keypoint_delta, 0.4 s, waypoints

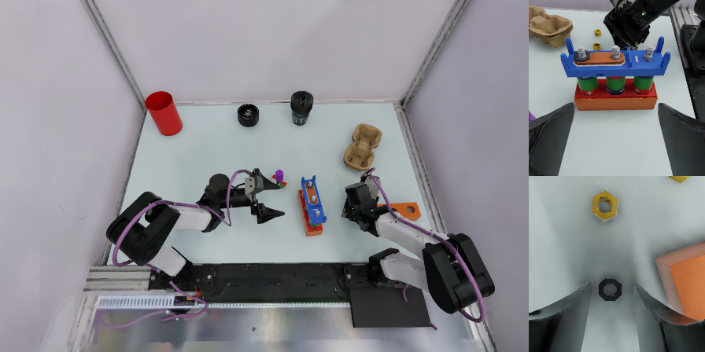R 304 951 406, 20 78 60, 95 0 -31, 45. L 29 817 394, 99 4 11, 11 -1 -99, 87. Camera 969, -1 86 51, 100 2 0

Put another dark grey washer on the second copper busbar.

R499501501534498490468498511 L500500500501500496500499505
